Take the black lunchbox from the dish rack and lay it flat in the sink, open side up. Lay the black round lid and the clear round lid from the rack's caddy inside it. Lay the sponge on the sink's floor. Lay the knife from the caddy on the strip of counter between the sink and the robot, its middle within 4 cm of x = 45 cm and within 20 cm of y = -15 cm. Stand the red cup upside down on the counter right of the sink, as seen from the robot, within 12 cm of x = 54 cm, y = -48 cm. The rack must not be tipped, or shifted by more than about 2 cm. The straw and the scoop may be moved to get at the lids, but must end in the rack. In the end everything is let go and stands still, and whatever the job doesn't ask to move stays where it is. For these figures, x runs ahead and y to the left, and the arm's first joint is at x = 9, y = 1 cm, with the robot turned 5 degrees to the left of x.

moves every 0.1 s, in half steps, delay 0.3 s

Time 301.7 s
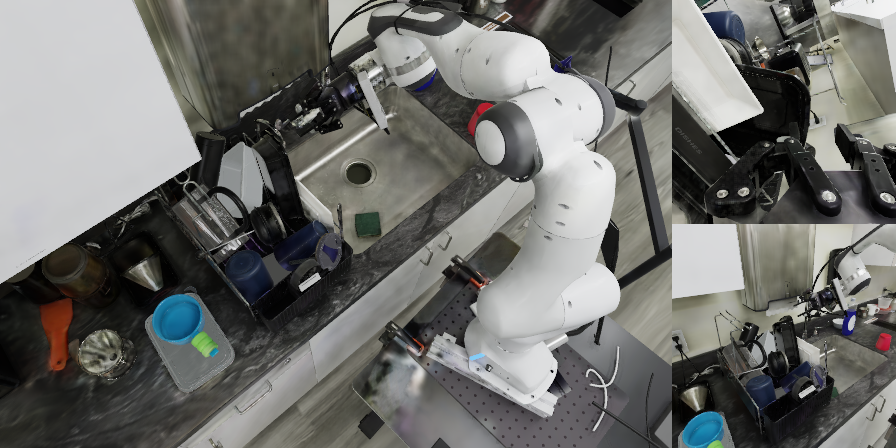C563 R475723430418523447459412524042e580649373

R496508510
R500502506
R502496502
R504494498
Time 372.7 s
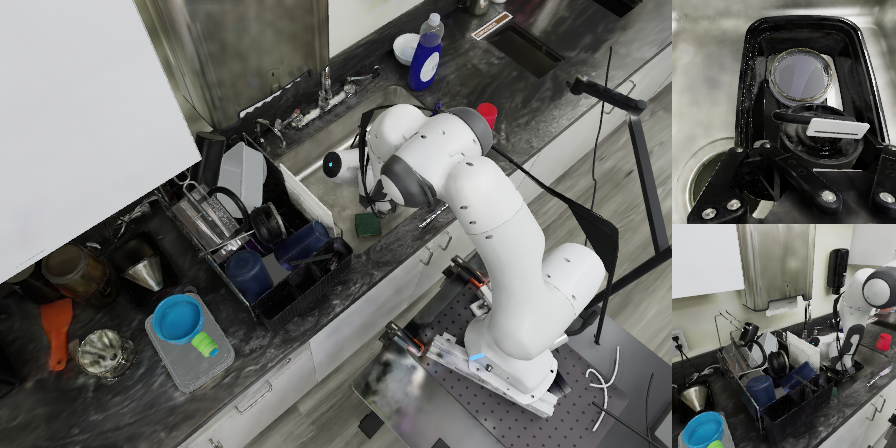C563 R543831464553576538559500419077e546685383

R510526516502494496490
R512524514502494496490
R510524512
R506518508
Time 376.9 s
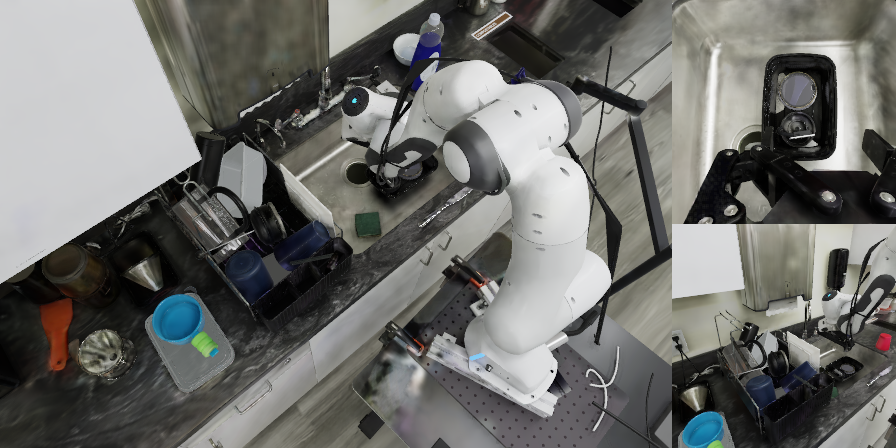C563 R541787462535589531562503422088e567651370

R502502496496504498500
hold
hold
R498500506
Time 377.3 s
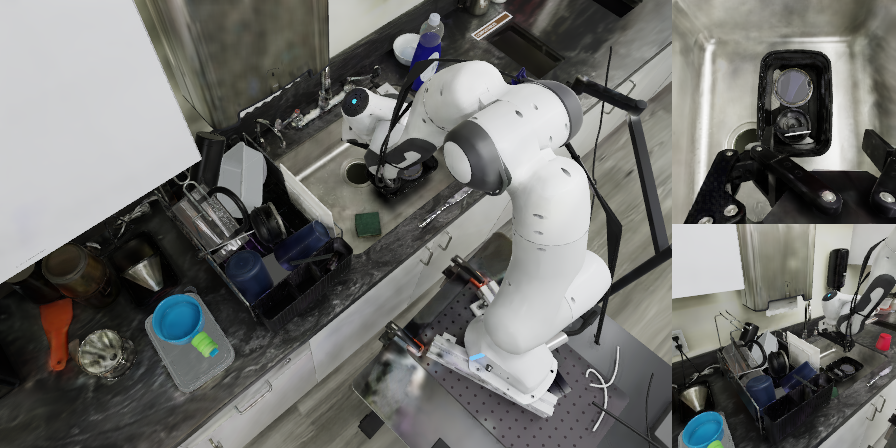C563 R541788460535589528561501421088e567651369

R498500508
R498500508
R498502506
R498504504
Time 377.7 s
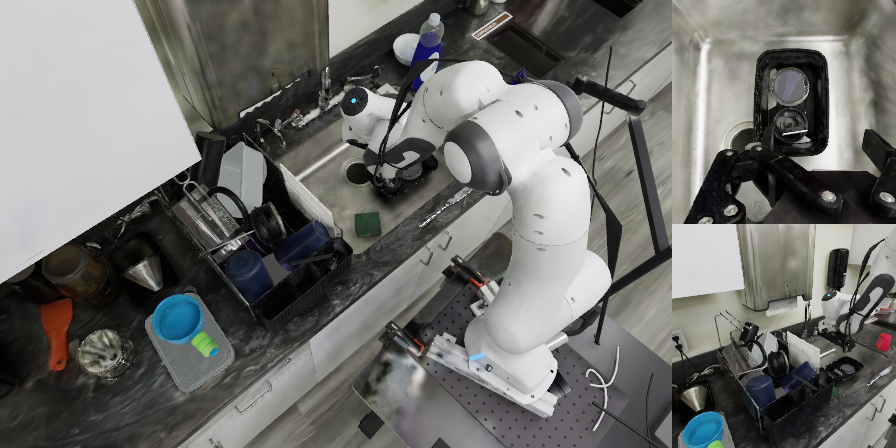C563 R541788459536589527561500421088e567651369

R498504502
R498506502
R500506502
R500504502
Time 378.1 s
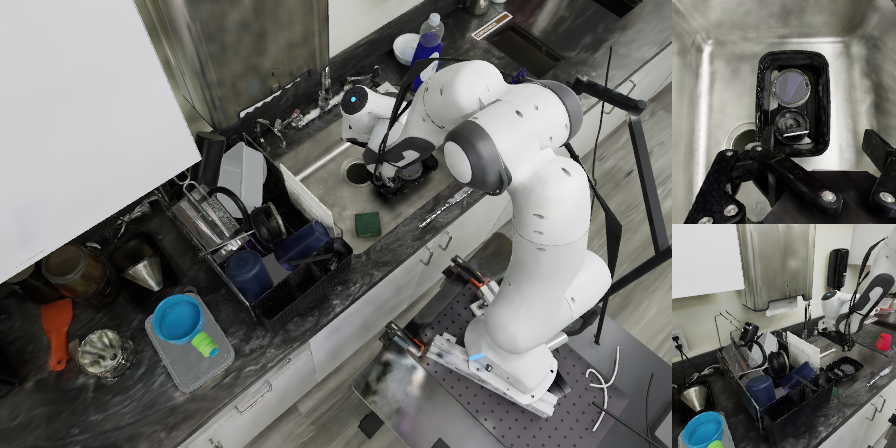C563 R541787460536589528561500421088e567651369

hold
hold
hold
hold
hold
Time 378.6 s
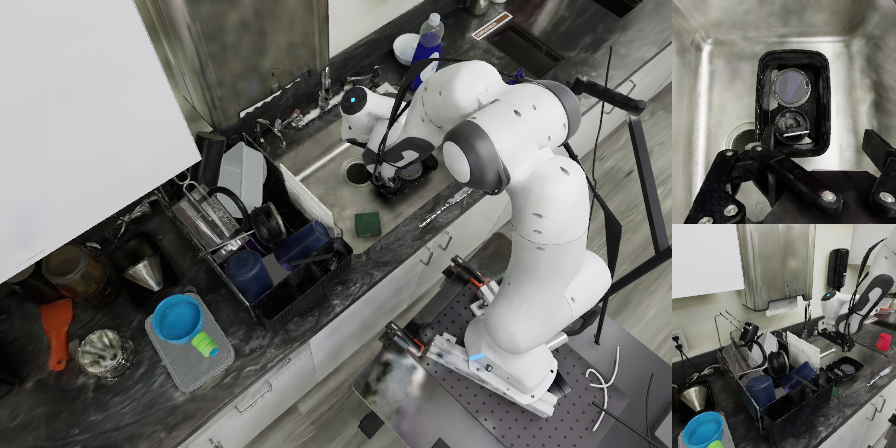C563 R541788460536589527561500421088e567651370

hold
hold
hold
hold
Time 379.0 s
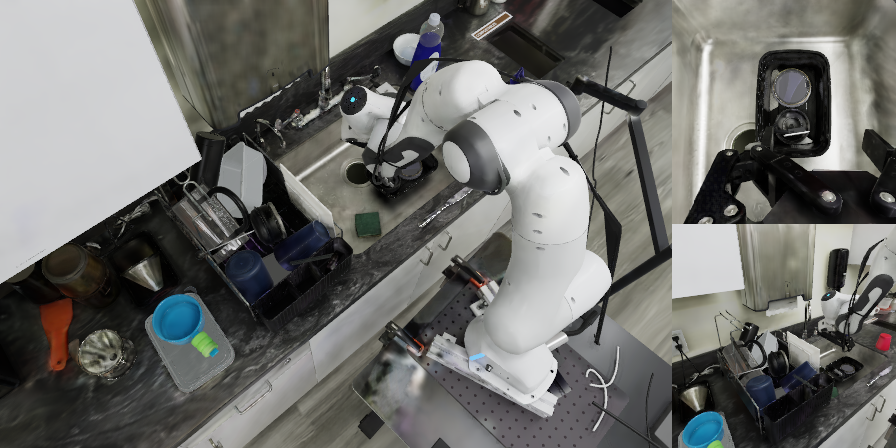C563 R541788460536589527561500421088e567651370

hold
hold
hold
hold
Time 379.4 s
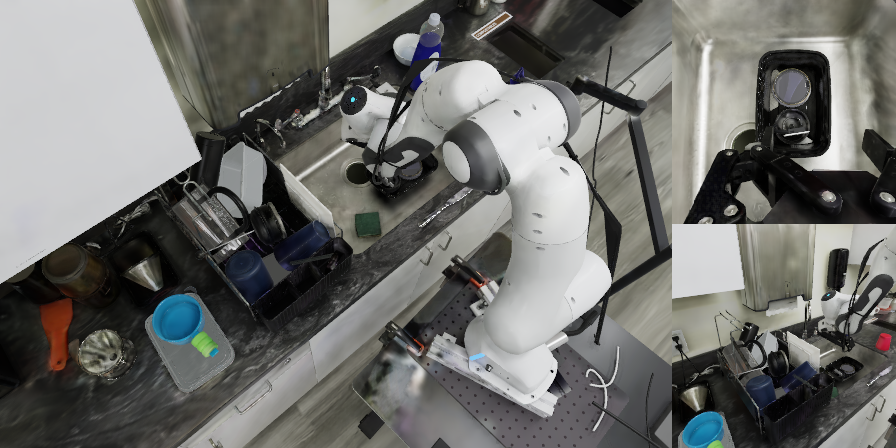C563 R541788460536589527561500421088e567651370

hold
hold
hold
hold
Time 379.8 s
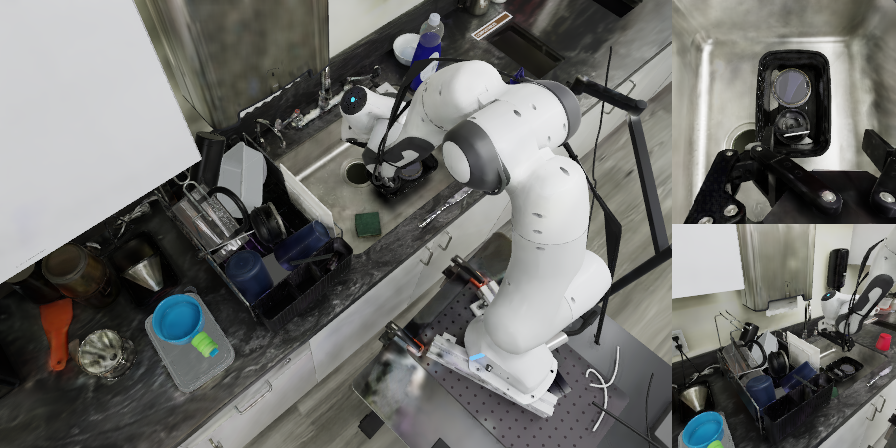C563 R541788460536589527561500421088e567651370

done
